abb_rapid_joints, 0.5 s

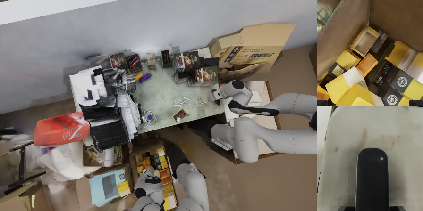R joints -134 48 62 -159 -83 137 -98, 202 -408 25, -7 15 -99, 50 86 10, 27. L joints 48 31 0 -161 -2 192 92, 213 450 -22, -1 0 -100, 5 -100 0, 74. Camera 448 41 1137, 6 -7 -100, -74 -68 1
T_ROB_R: MoveAbsJ [-134.0,47.8,61.7,-159.2,-83.5,136.9,-98.1], vmax, fine, tool0;
T_ROB_R: g_MoveTo 26.8;
T_ROB_L: MoveAbsJ [48.0,30.5,-0.3,-161.4,-2.0,191.6,91.6], vmax, fine, tool0;
T_ROB_L: g_MoveTo 73.9;

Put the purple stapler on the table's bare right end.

T_ROB_R: MoveAbsJ [-134.0,47.4,62.0,-159.3,-83.3,136.4,-97.9], vmax, fine, tool0;
T_ROB_R: g_MoveTo 42.7;
T_ROB_L: g_MoveTo 73.7;
